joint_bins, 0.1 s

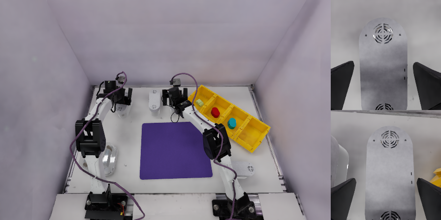R joints 31 142 122 -13 20 13, 588 -10 94, 84 11 -53, 13 -99 0, 91. L joints 2 125 102 -21 9 9, 570 307 98, 70 -12 -70, -18 -98 -1, 89. Camera -83 6 989, 55 3 -84, 4 -100 -1

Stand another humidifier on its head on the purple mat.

128 128 127 130 128 128 222 128 128 129 127 128 128 223
